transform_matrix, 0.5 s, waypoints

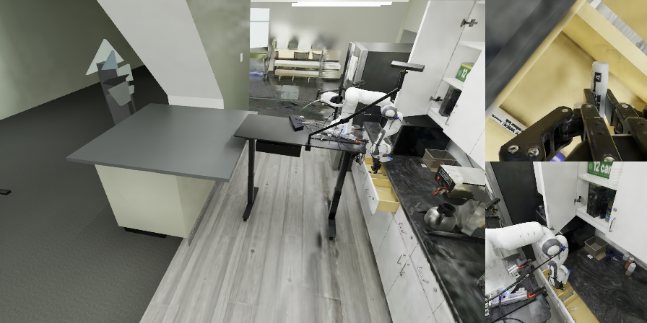R 392 -4 -92, 11 -26 -96, -72 -68 10, 15. Camera -323 -2318 1355, -24 81 -54, 96 28 0
matrix: 0.680 -0.724 0.115 0.392 -0.683 -0.682 -0.262 -0.004 0.268 0.100 -0.958 -0.092; gripper: 0.015

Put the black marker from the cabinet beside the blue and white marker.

matrix: 0.691 -0.713 0.123 0.395 -0.670 -0.695 -0.261 -0.005 0.271 0.098 -0.957 -0.118; gripper: 0.000
